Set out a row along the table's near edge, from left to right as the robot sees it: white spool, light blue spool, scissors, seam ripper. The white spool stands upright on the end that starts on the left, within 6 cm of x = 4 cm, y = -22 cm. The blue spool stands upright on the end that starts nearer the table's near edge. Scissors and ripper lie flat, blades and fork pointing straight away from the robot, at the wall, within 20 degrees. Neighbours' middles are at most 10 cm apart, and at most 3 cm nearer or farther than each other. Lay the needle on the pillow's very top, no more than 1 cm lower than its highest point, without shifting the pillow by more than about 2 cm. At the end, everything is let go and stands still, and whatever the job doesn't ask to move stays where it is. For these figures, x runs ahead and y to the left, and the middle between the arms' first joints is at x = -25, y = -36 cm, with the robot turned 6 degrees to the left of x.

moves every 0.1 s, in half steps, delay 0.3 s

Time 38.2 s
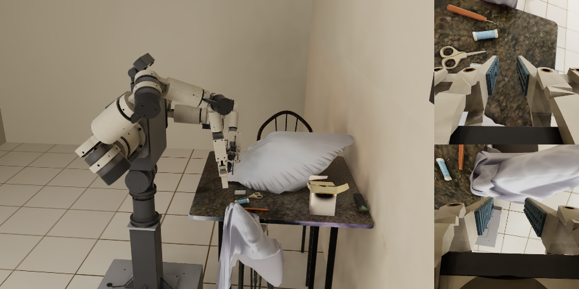C520 R504671609514599501505500400040e443571574 L511692694493584446402484489024e497647793

L494446651519484488500e475460587
L494462613515488488500e476472563
L497480565509492493500e486484536
L498492522e493494513
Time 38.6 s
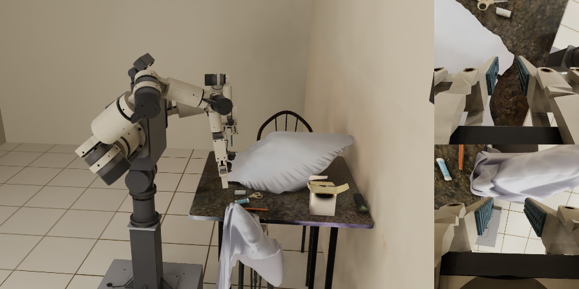C520 R504671609514599501505500400040e443571574 L511676735505592462404494474024e495635817

L500498504
hold
hold
hold
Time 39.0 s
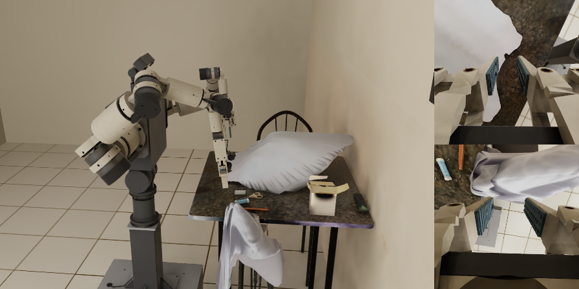C520 R504671609514599501505500400040e443571575 L510673747510594468405500469024e492631825

R503510514e511504511
R513536549497496506500e541522544
R516566595495492511500e573546585
R504590634497490514500e581566606
R486596652500488516500e572578611
R472584640501488514500e550572595
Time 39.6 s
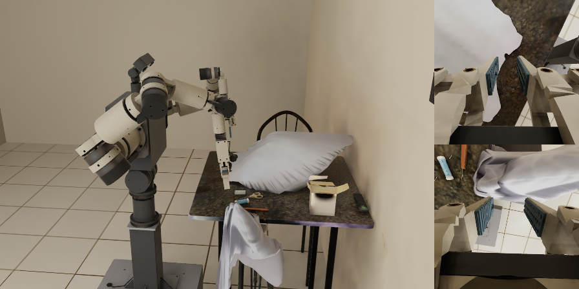C520 R505677616511599500507499400040e449575581 L510673747510594468405500469024e492631825

R473554593503492510500e526548562
R486520538e508518523
R497504506
hold
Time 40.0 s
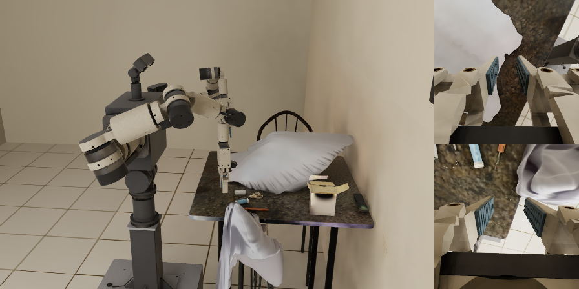C520 R503694645501600500515500401040e462588601 L510673747510594468405500469024e492631825

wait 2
R504546500e514522503
R504632500e541568510
R494648499e543578512
R490574499e519540506
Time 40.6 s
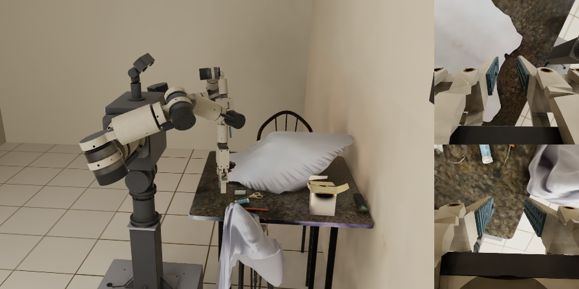C520 R502698648500600501515501401040e463591604 L510673747510594468405500469024e492631825

R496514498
hold
hold
hold
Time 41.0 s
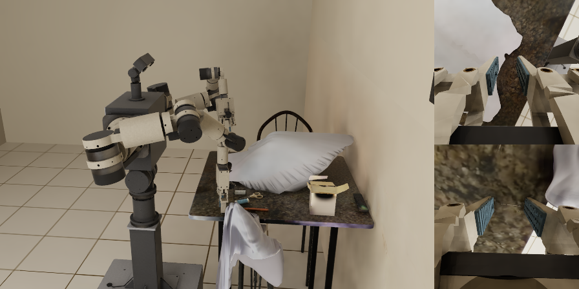C520 R501718648500600501515501401040e469602605 L510673747510594468405500469024e492631825

R498502500500506500500
R498502498500514500500
R498502498500514500500
R498502500500506500500
R500504500
hold
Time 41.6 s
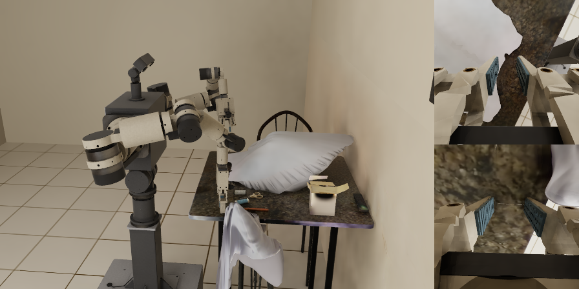C520 R501718647500600501509501400040e469602606 L510673747510594468405500469024e492631825

hold
hold
R500502500
hold
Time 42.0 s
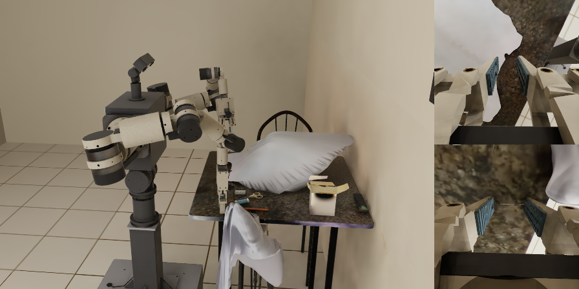C520 R501719647500600501507501400040e469602606 L510673747510594468405500469024e492631825

R500502500
hold
R500502500
R500502500
R500502500
R500504500
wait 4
R500498500
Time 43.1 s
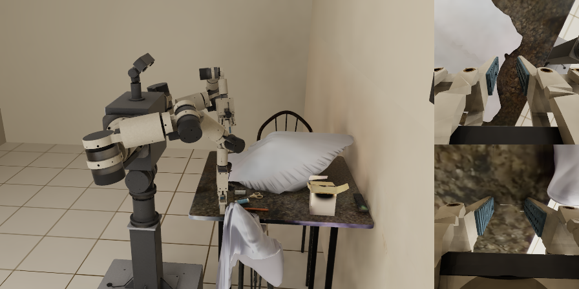C520 R501720647500600501507501400040e469602606 L510673747510594468405500469024e492631825

R498496500
hold
R500498500
R502498500
R502500500500500500495
R500502500500500500495
R500502500500500500492
R500500500500500500492
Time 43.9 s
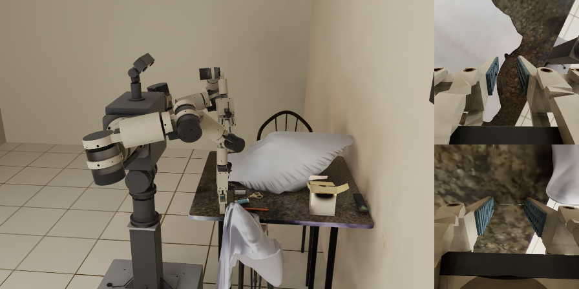C520 R501719647500600501507501400040e469602606 L510673747510594468405500469024e492631825

R500498500500500500492
R500498500500500500492
R500500500500500500492
R500500500500500500492
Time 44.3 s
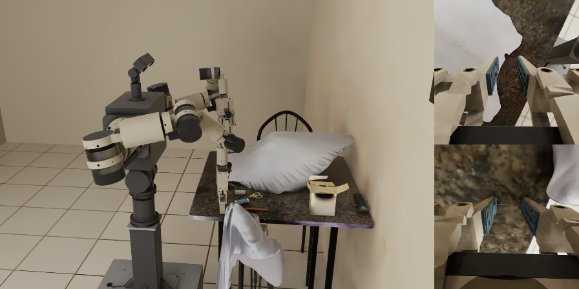C520 R501719647500600501507501400031e469602606 L510673747510594468405500469024e492631825

R500498500500500500495
R500498500500500500495
R500498500500500500506
hold
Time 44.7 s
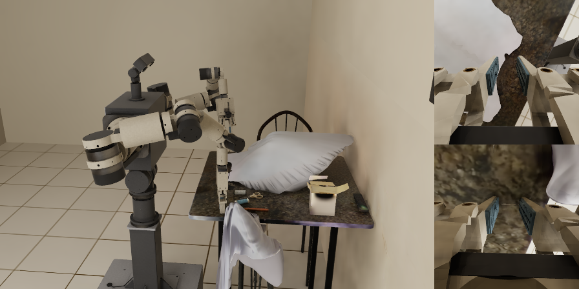C520 R501719647500600501507501400027e469602606 L510673747510594468405500469024e492631825

hold
hold
R500498500
hold
R500496500
R500494500e503502490
Re505502491
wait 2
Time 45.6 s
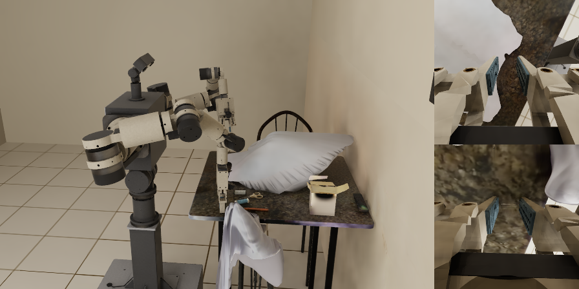C520 R501718647500600500507500400027e469601606 L510673747510594468405500469024e492631825

hold
R495500492500502500508
R491500487
R490500485500502500500
R491500487
